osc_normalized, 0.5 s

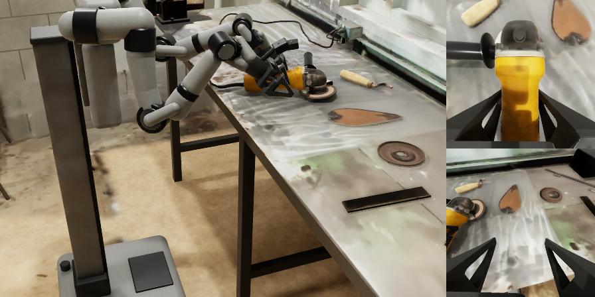R 524 -319 148, 80 -14 -59, -18 -98 0, 89. L 639 -73 53, 58 -25 -77, -40 -92 0, 59. Base. Camera -73 -1602 786, 26 82 -52, 95 -30 0

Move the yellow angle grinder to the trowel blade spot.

[0.000, 0.000, 0.000, 0.000, 0.000, 0.000, -0.99, 0.005, -0.010, -0.021, -0.019, -0.012, 0.002, 0.61, 0.000, 0.000, 0.000]
